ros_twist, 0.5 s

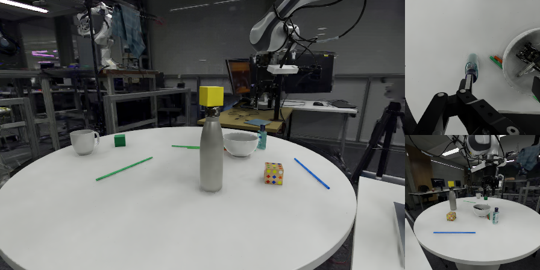R 536 -314 204, -1 -1 -100, 41 91 -1, 76. Camera 185 591 328, 58 -77 -26, -80 -60 1

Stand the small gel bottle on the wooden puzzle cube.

twist: {linear: {x: 0.002, y: -0.055, z: -0.034}, angular: {x: 0.00, y: 0.00, z: 0.00}}
gripper: {position: 0.076}
